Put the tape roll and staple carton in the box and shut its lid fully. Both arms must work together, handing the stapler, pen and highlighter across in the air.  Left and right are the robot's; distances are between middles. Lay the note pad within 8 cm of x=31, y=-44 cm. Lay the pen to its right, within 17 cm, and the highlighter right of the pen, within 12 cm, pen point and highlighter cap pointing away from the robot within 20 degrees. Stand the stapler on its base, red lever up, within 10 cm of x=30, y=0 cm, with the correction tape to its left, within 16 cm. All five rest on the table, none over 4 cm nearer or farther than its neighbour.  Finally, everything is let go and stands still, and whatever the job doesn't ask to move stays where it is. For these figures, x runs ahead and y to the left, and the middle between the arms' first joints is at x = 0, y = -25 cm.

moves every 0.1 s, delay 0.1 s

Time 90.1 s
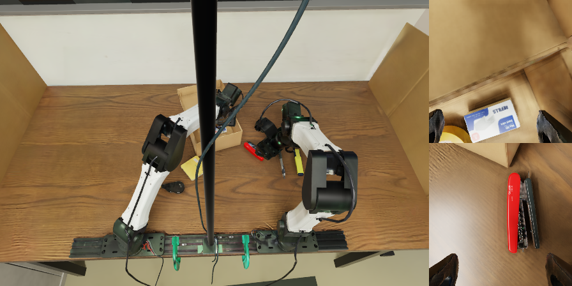C556 R546705383466590528570504571065 L507713420504587549600501491068

R513499523504494492500 L500508501497500501500
R507499519504494494500 L502485504500500499500
R502498516504494496500 L505470508503500497500
R501499512503496498500 L506462510504500496500
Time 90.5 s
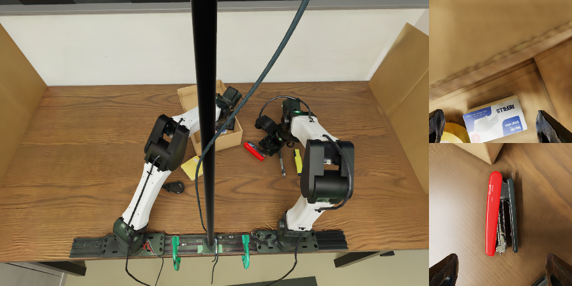C556 R548708387470592526566501575065 L507716419501589545599503490068

R500500508502497499500 L505462508503500497500
R499502505 L504463507503500497500
R499502503501498499500 L504466507504500497500
R499504500 L503472505503500497500
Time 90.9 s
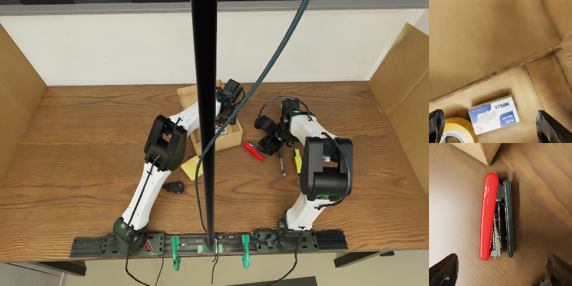C556 R548709388470591527565499576065 L507708420502589546599503490068

R499506498 L502474505503500497500
R500507497498498499500 L503473506503500497500
R500507497 L503474505503500497500
R499508498498500500500 L502475504502500498500
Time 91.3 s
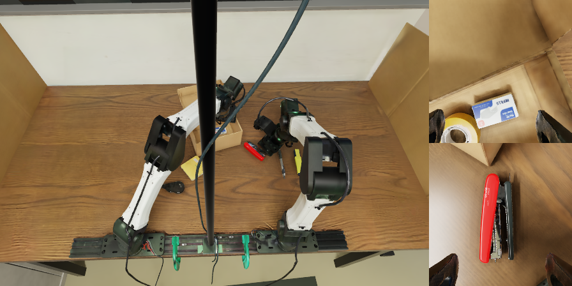C556 R547710388470592527564499576065 L507705420502589546599503490068

R499509499 L499479501500500500500
R499508499498501500500 L501481502
R500506499 L502488504
R500503499 L501495504
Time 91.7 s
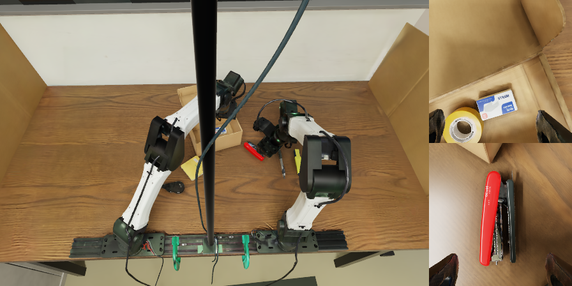C556 R547712388470592526564500577065 L507700419501589545599503490068

R500502499 L501495503
R500502499 L501495503
R500502499 L501495503
R500502499 L501496504
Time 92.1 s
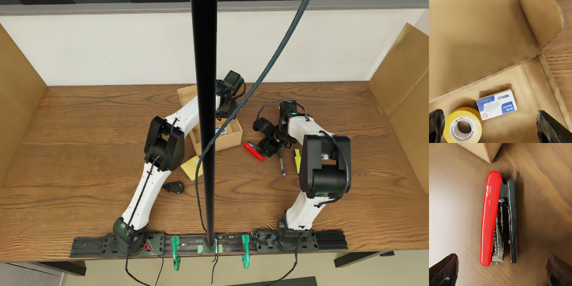C556 R547712388470592525564500576065 L507700419502589546599503490068

R500502500 L501499502
hold
L499502501
hold
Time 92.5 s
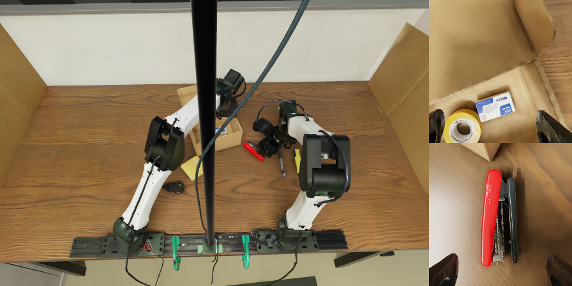C556 R547712388470592525565501576065 L507699420502589546600503490068

hold
hold
hold
R499508501501498500495
R497516502501495500495
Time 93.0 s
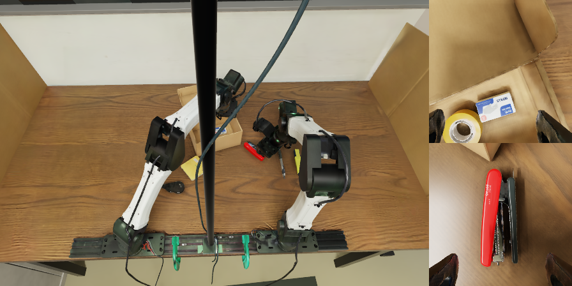C556 R547713388470592525565500576064 L507699420502589546600503491068

R496524500500494500500
R495525498499494500500
R495520499500495500500
R495515499500496500500
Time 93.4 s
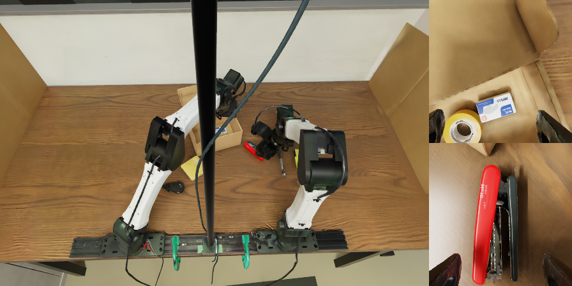C556 R546720389470592525563500578061 L507699420502589546600503491068

R496513500500498501500
R497511499
R497510499499500501500
R497508499
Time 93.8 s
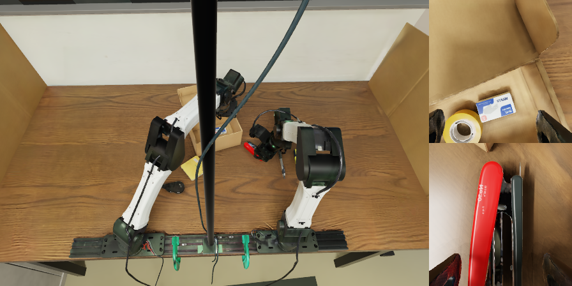C556 R545724389470592524562500579061 L507699420502589546600503491068

R497508500
R498509499
R498507499
R498505498
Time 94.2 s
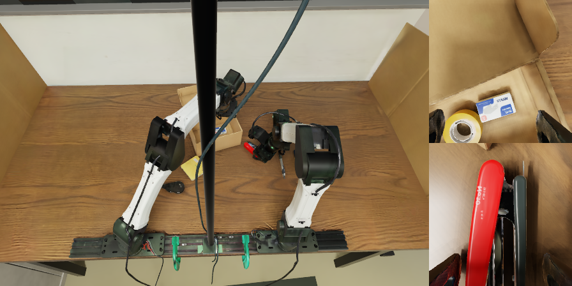C556 R545726390469592525562500579061 L507699420502589546600503491068

R499504498
R499504497499500501495
R499505497499499501495
R499505497499499500490
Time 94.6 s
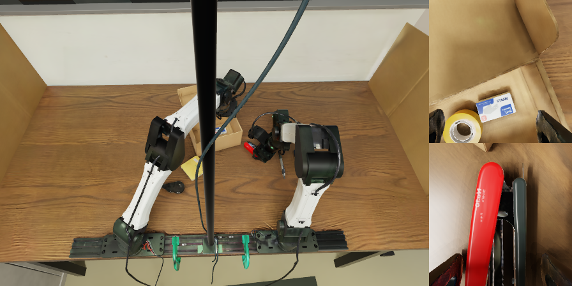C556 R544726390469592525562500579057 L507699420502589546600503491068

R500505497498500500490
R501504497498500499490
R502504498499500499490
R503504498499500499490
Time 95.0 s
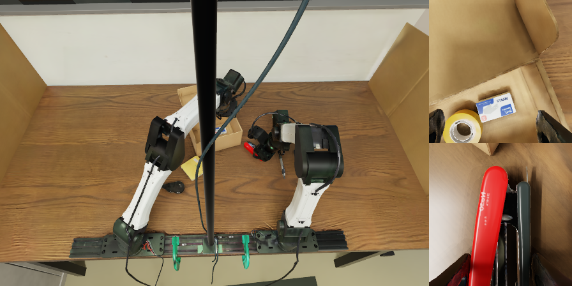C556 R544726390467591525561501579043 L507699420502589546600503491068

R503504498499500499490
R503504498499500499490
R503504498499500498490
R503504498499500498490
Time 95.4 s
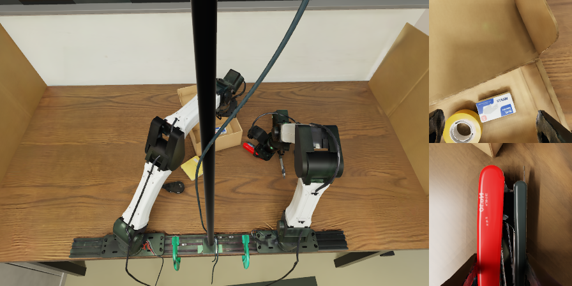C556 R543726390466591524561501579028 L507699420502589546600503491068

R504504498499500498490
R504504498499500498490
R504503498499500498495
R504503498499501498495
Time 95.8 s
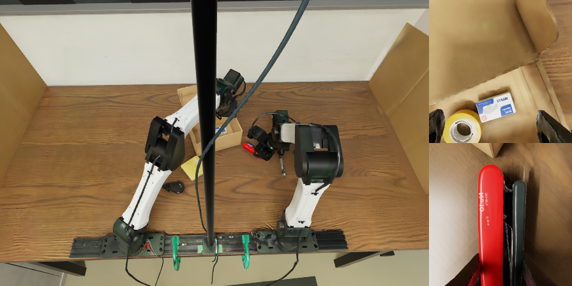C556 R543726390466591524561501579027 L507699420502589546600503491068

R504503498499501498495
R504504498499500498505
R504503498
R503489504501500499500 L497493498500500495495
R502476510504500499500 L494486496500499491495
R502471513506500499500 L492485494499499491490
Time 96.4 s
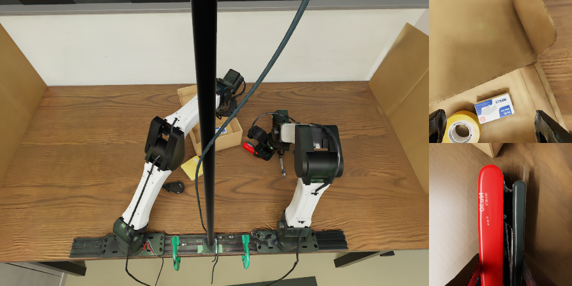C556 R543726389467592523561502579027 L507700421505589546600500491064

R500459512507501501500 L492466490501500485490
R499446511508502503500 L494450487504500479493
R493442502509504507500 L494447482503500478500
R488444495509506510500 L494450480502500479500
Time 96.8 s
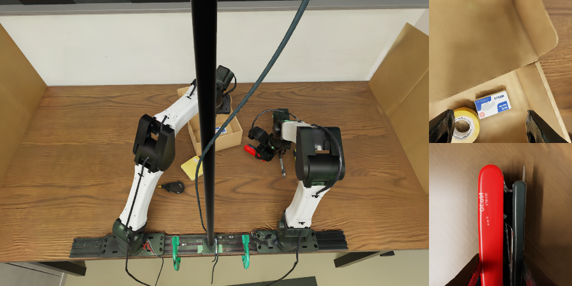C556 R544722386469593519562505578027 L504692420516586548599487491053

R484452482505508513500 L496461479500500481500
R484466479502507513500 L498477481498501486500
R478468479501507514500 L496479480498501486500
R472464479501507515500 L493475478498501485500
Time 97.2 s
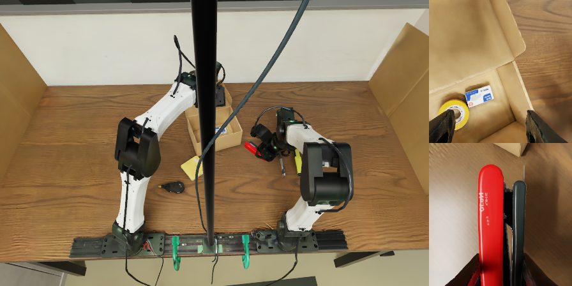C556 R542713380464591523567508573027 L503680416530581551595470492053

R466460476501508517500 L490469474499500483500
R471463484502506515500 L493470479500500485500
R472468488501506514500 L492471472499500484500
R472472490500506514500 L489476467497500483500
